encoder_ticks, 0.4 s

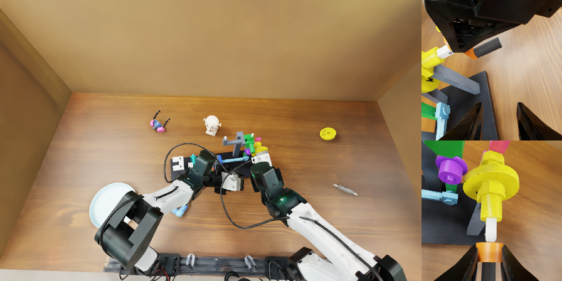R joints 31 71 40 -18 29 3, 316 -150 139, 74 -10 -67, 15 -94 31, 21. L joints -30 97 44 15 41 54, 282 -61 114, 14 -88 -45, -93 4 -38, 31. Camera 12 40 895, 49 1 -87, 3 -100 0
2406,2859,2508,1846,2379,2083,21,1702,3150,2547,2214,2520,2668,31

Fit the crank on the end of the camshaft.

2412,2874,2507,1845,2397,2083,9,1702,3150,2547,2214,2520,2668,30
